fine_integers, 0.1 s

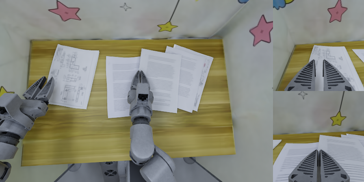R 558 -19 57, 85 -6 -53, -8 -100 -1, 7. L 531 376 88, 84 -8 -54, -10 -100 0, 25. Base. Camera 394 31 637, 14 -5 -99, -4 -100 5
55799,-1880,5673,27182,-1093,15052,670,53110,37607,8807,27151,-1376,14829,2497,0,0,0

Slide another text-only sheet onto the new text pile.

54689,1623,5296,27542,-447,14995,0,53112,37609,8806,27156,-1388,14841,2568,-1,0,-2
